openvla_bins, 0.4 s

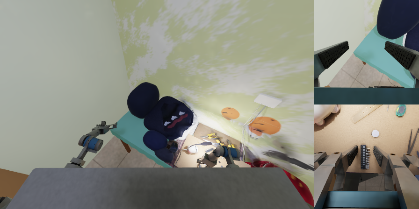R 363 512 878, 0 68 73, 86 37 -35, 45. L -399 165 930, -1 -8 100, 100 -1 1, 93. Base. Camera 1011, -1 -69 -73

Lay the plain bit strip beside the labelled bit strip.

128 123 123 128 128 128 129 128 128 128 128 128 128 254 128 128 128
